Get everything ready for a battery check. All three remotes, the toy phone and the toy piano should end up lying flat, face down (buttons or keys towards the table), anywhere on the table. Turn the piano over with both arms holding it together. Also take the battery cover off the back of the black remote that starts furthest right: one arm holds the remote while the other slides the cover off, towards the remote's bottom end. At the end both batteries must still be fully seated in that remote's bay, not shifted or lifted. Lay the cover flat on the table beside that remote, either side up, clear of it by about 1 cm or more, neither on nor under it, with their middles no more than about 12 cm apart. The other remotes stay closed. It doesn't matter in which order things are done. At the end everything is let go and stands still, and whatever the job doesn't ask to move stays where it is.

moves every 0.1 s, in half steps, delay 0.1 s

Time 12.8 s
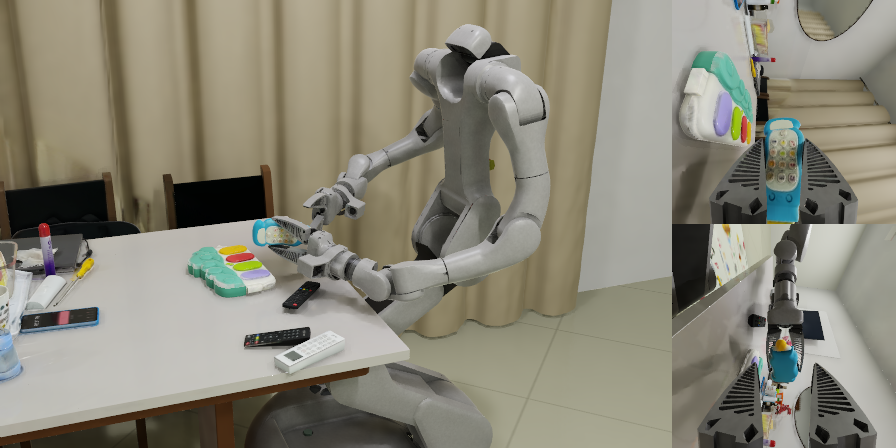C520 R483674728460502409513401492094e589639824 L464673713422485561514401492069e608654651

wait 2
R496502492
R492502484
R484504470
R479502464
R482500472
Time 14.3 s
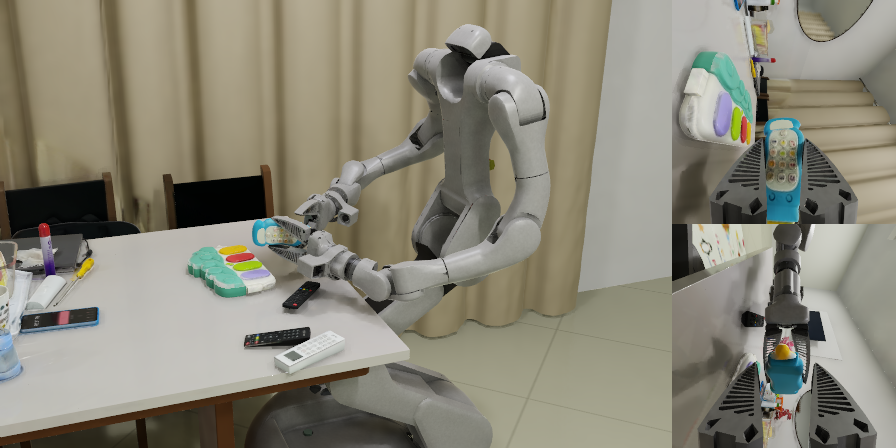C520 R478675717460502408513401492094e584644819 L464673713422484560514401492069e608654651

R496498492
R494498494500500500494
R496500494500500500494
R498500496500500500488
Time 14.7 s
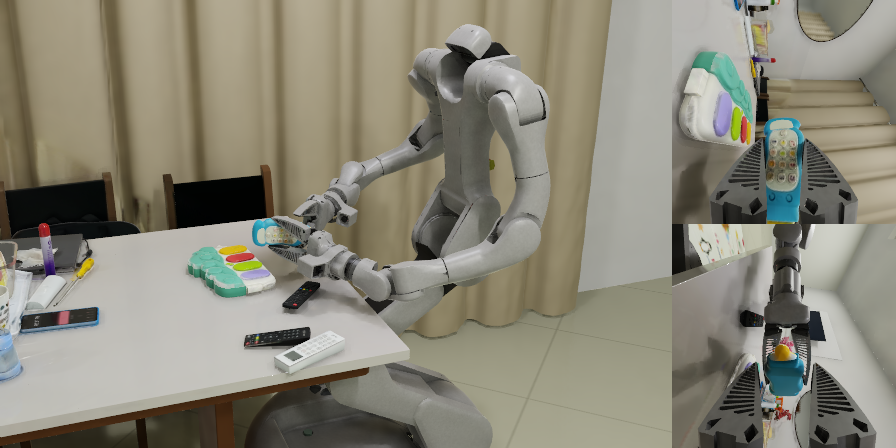C520 R478675715460502408513401492091e584645818 L464673713422484560514401492069e608654651

R498500498500502500488
R498500500500502500488
R500502498500500500488
R502502500500500498488
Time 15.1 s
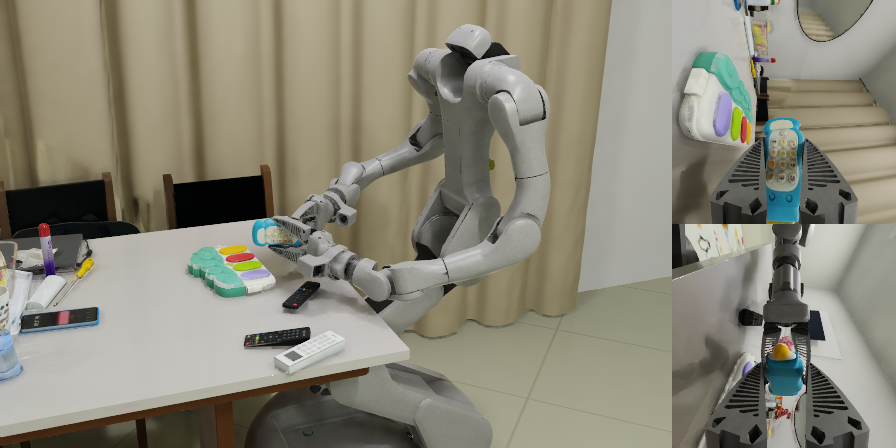C520 R477675715459502409513401492072e583645818 L464673713422484560514401492069e608654651

R502500500500500498488
R502498500500500500488
R502498500500500500494
R502498500500500500494
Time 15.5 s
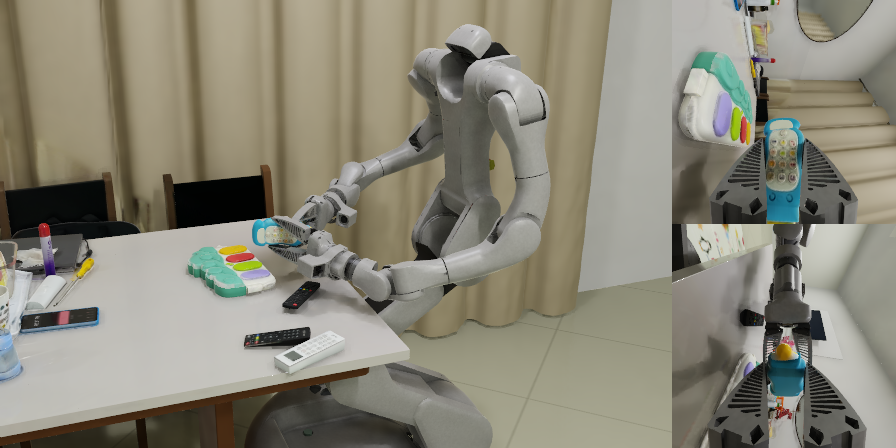C520 R477676715459502409513401492066e584645818 L464672713422484560514401492069e608654651

R502498500500500500494
R500498500500498500504
hold
hold
hold
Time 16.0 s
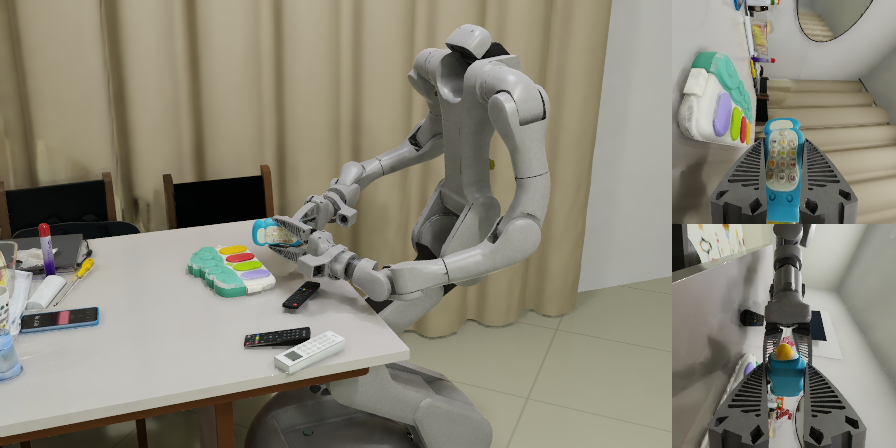C520 R477675715460502409513401492066e583645818 L464672713422484560514401492069e608654651

hold
L500500500500502500524
L500500500500502500524
L500500500498500500517
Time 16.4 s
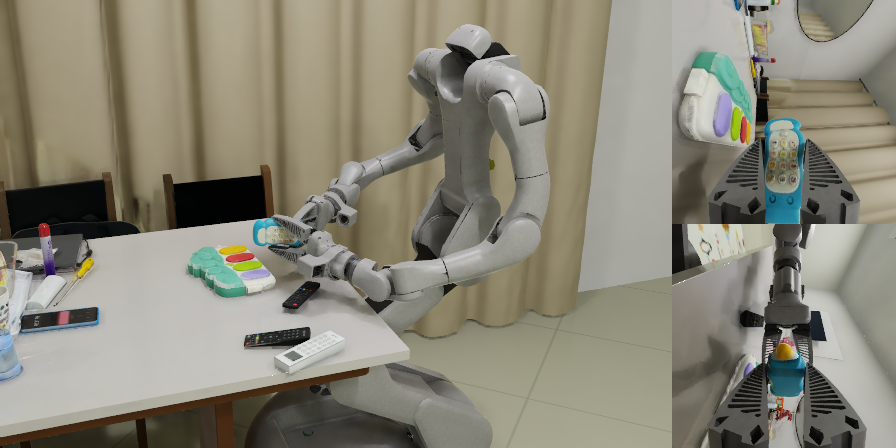C520 R478675715460502408513401492066e583645818 L464673712422484560514401492082e608654651

R496498502
hold
hold
hold
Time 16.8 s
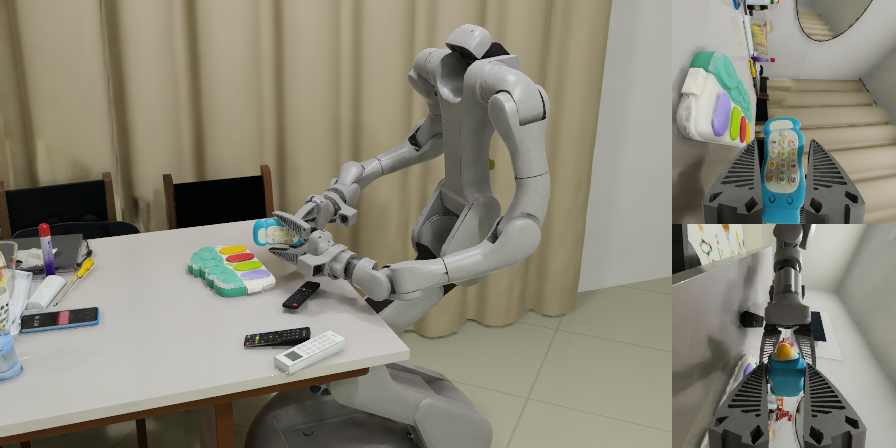C520 R478675715460502408513401492066e583645818 L464672713422484561514401492092e609654651

R492498506 L506504492
R486498510 L516504486
R476498520502502502500 L536506471
R468496530504502502500 L553506463
R478498520 L540506475
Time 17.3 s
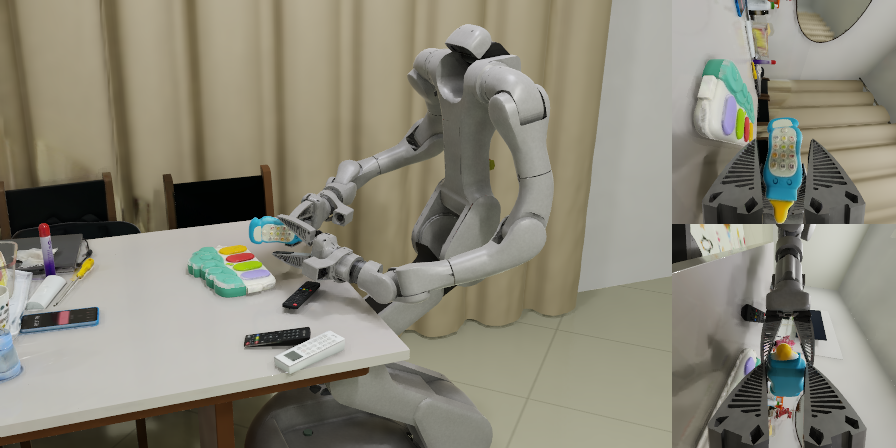C520 R474675718459503409513401491066e581645819 L468674708422485560514401493092e612653649

R486506524514500504500 L530508468490500496500
R487514536524500506500 L527506446480500494500
R494512528518500504500 L523506458482500496500
R498516528520500504500 L515510464478500494500
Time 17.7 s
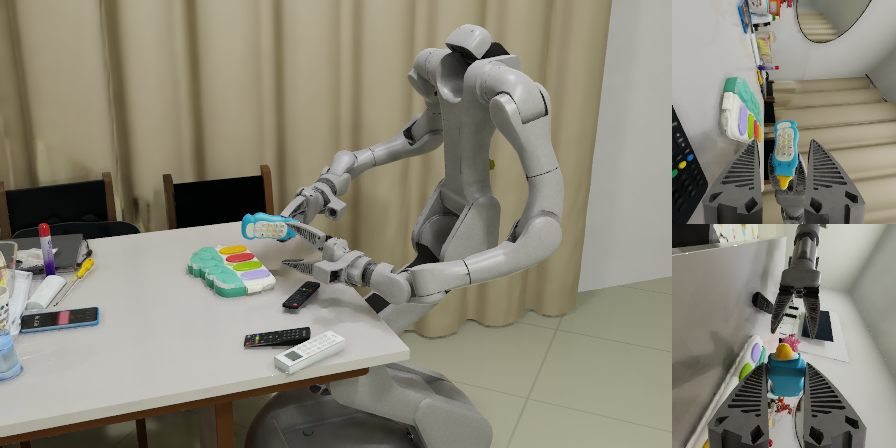C520 R469675724458510410517403481066e579642823 L473675699421492561512401502092e619650644

R493520540528502508500 L507512452470498492500
R491522546532502508500 L505508444464498493500
R493524546532502508500 L505508448464500491500
R493522546534502507500 L505506448464500493494
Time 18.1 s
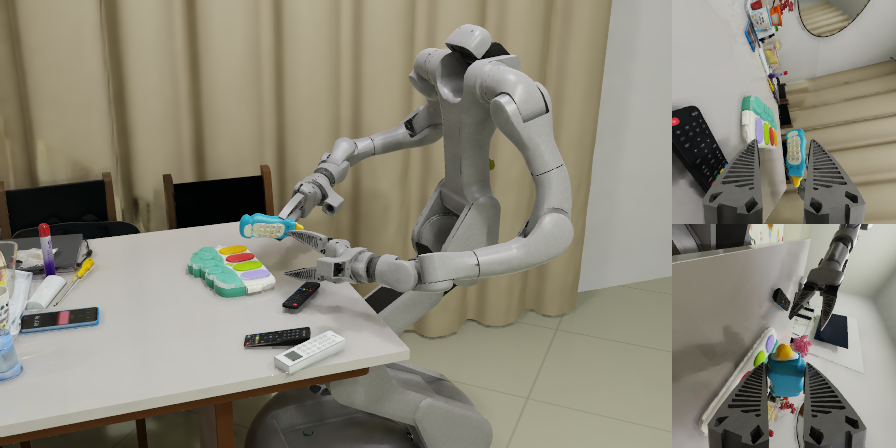C520 R467678732456524414521409464066e580638828 L474678689420510559506403524092e623646639

R493522548534502507500 L505506448464500493494
R493522550534504507500 L507508448464500493488
R493522550532504508500 L507506446464500495490
R493520550532504506500 L509506444464502495494
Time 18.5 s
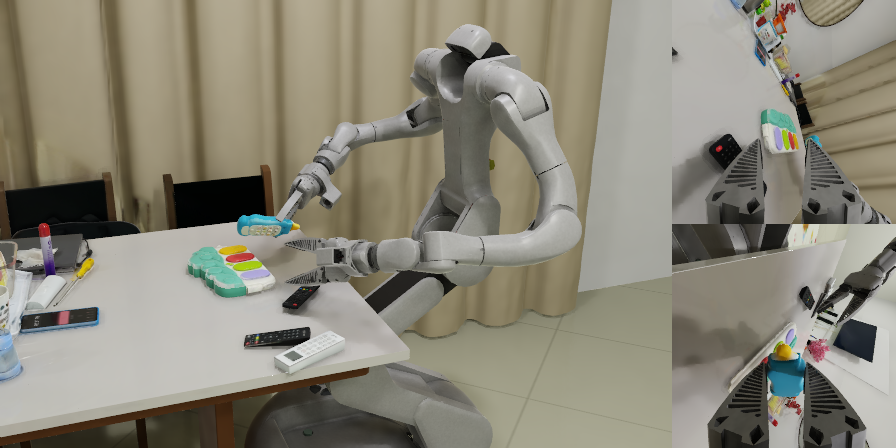C520 R464681743452541422525421444066e581633834 L475680677420529553500412548079e625642633

R491518552534504505500 L509508442462502493500
R493516552534502505500 L509506440462502495500
R497518550534502505500 L509502442462504495500
R495518552534504505500 L511506440462504495500
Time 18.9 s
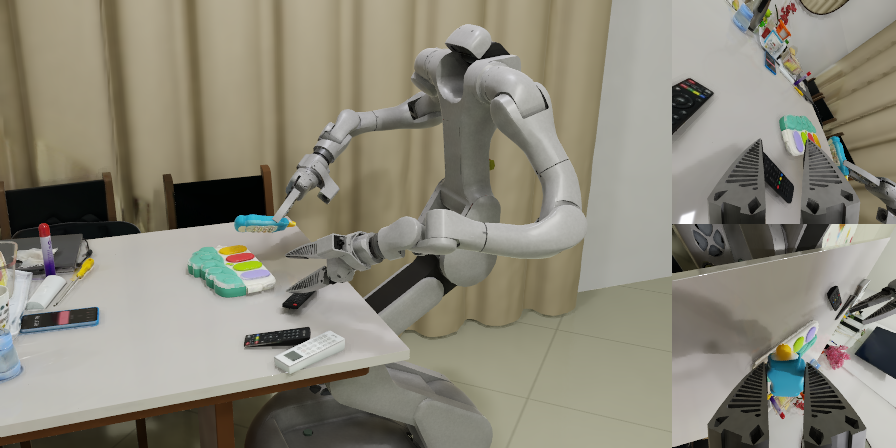C520 R461683753448555435526437427066e581629837 L476682664422545543497428569076e626637627

R495518552532504506500 L509504440462504495500e494478476
R493516554532504506500 L511506438462504495500e494478476
R493516554534504503500 L509504440462504495500
R493514554534504503500 L511504438460504495500
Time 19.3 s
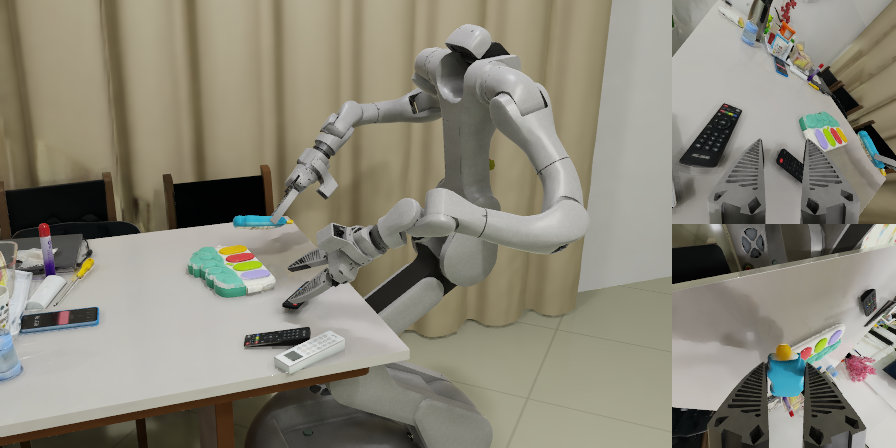C520 R458686764443566450525457414066e580626840 L478683652425558531496448586076e624632621

R493512552534504505500 L511504438460504497500
R493512554534504505500 L511504436462504497500
R493510552530504504500 L513504442466504495500e496456468
R497506534520502502500 L509502462478504496500e496462474
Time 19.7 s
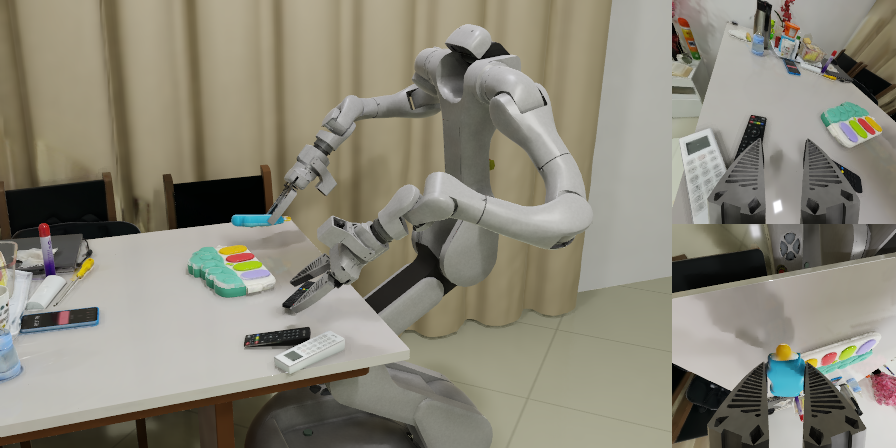C520 R456688775439573468523478405066e578623842 L480684638427567516496473596076e624626617

R496506528516502504500 L506502472482504496500
R496506528516502504500 L508504474482502496500
R498508526516502502500 L508502472482502498500
R500508518512502500500 L506502480486502498500
